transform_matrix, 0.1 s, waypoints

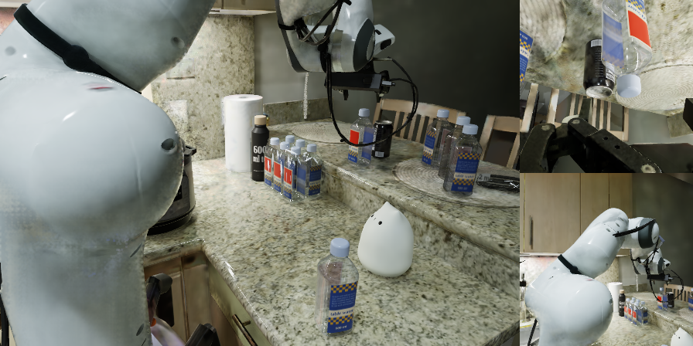R 850 229 549, 63 21 -75, -31 95 0, 88. Camera -62 -302 706, 64 68 -35, 72 -69 0
matrix: -0.709 -0.314 0.632 0.850 -0.233 0.950 0.210 0.229 -0.666 0.001 -0.746 0.549; gripper: 0.088

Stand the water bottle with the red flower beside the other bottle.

matrix: -0.708 -0.322 0.628 0.871 -0.238 0.947 0.217 0.236 -0.665 0.004 -0.747 0.529; gripper: 0.074
